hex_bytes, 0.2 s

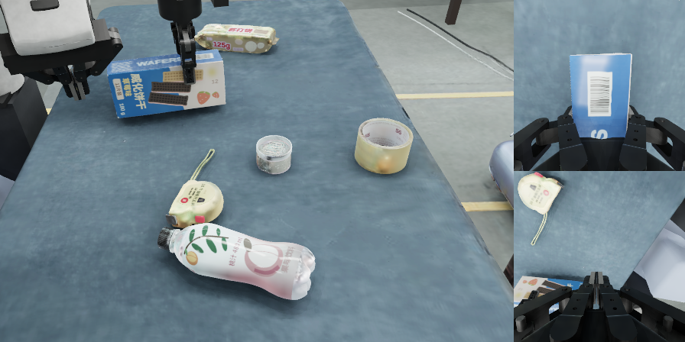R -224 282 495, -16 91 39, -93 0 -37, 1. L -135 416 788, 0 100 0, 25 1 -97, 46. Camera 506, 0 65 76, 100 0 0

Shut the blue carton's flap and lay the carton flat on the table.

800800800800800800FEB82582873367A88F7BBEED
